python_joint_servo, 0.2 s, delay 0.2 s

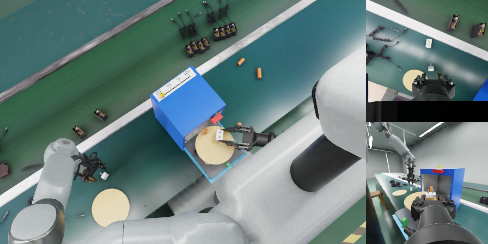R joints -111 41 1 117 6 27 8, 215 -38 162, 70 70 -18, 71 -71 0, 42. L joints -45 -33 123 -84 -158 42 -32, 371 417 85, -14 -7 -99, 39 -92 1, 43. Camera 89 247 1242, 22 -18 -96, -58 -81 1
right.servo_j([-1.935, 0.715, 0.018, 2.041, 0.103, 0.478, 0.135])
right.gripper.move(0.042)
left.servo_j([-0.790, -0.574, 2.154, -1.467, -2.761, 0.724, -0.559])
left.gripper.move(0.043)

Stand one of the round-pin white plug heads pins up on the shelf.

right.servo_j([-1.920, 0.729, 0.009, 2.013, 0.100, 0.491, 0.127])
right.gripper.move(0.030)
left.servo_j([-0.791, -0.575, 2.154, -1.465, -2.762, 0.726, -0.559])
left.gripper.move(0.044)
